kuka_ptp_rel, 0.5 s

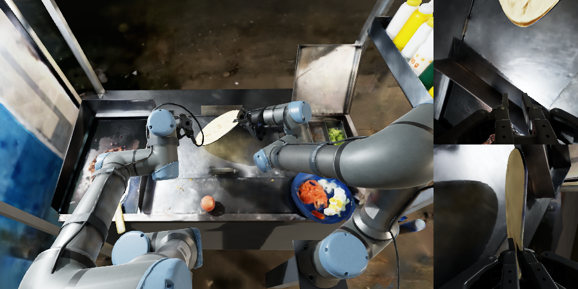R joints -57 -104 -128 8 111 -109, 521 -18 398, 38 67 -64, 32 56 77, 4. L joints -83 -70 -138 -37 97 69, 409 260 407, 39 17 -90, -79 -44 -43, 20. Camera -114 38 1181, 55 3 -83, 2 -100 -2

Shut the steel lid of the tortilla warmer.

R: PTP_REL {A1 -0.04, A2 -1.82, A3 -0.48, A4 2.31, A5 0.02, A6 -0.01}
R: GRIP(2.5)
L: PTP_REL {A1 4.97, A2 1.01, A3 0.53, A4 -3.61, A5 -1.86, A6 1.29}
L: GRIP(20.1)
